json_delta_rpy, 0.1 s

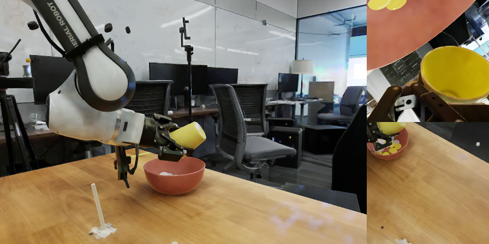R 689 145 131, 94 -16 -31, 32 74 59, 73. Camera 253 -354 280, 64 76 -14, 76 -65 -2

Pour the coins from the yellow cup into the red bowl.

{"arm": {"position": {"x": -0.3, "y": 0.0, "z": 0.2}, "rotation": {"roll": 5.5, "pitch": -0.9, "yaw": -1.9}, "grip": 0.38}}
